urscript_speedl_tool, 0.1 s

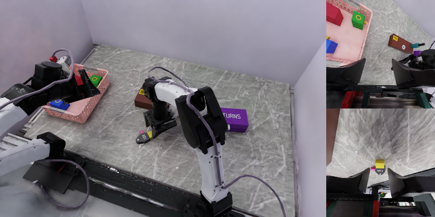R -49 759 491, -2 100 2, 44 3 -90, 58. L -295 614 566, 32 56 77, 91 -41 -8, 88. Camera 799, 0 78 62, 100 1 0

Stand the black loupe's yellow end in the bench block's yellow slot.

speedl(in_tool([0.000, 0.002, 0.021, -0.06, 0.02, 0.00]), a=5) # right
rq_move(88) # right
speedl(in_tool([0.000, 0.000, 0.000, 0.00, 0.00, 0.00]), a=5) # left
rq_move(0) # left
